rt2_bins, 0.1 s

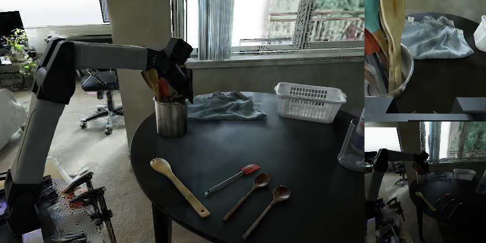R 557 18 185, 72 33 -61, 56 -80 22, 26. Camera 25 -575 518, 58 68 -46, 76 -65 -2

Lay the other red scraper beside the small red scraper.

0 130 140 126 136 132 139 166
